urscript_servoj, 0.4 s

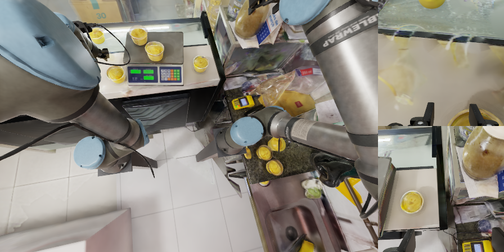R joints -72 -55 -110 -79 83 15, 377 -365 420, 48 -1 -88, 0 -100 1, 88. L joints -69 -90 -134 -21 85 13, 511 330 119, 45 5 -89, 11 -99 0, 44. Camera -113 -3 746, 29 -12 -95, -15 -99 7
servoj([-1.2614, -0.9624, -1.9220, -1.3753, 1.4431, 0.2693]) # right
rq_move(0) # right
servoj([-1.2045, -1.5766, -2.3367, -0.3699, 1.4775, 0.2255]) # left
rq_move(128) # left

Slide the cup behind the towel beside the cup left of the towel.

servoj([-1.1646, -1.3282, -2.6323, -0.3299, 1.4135, 0.3642]) # left
rq_move(127) # left
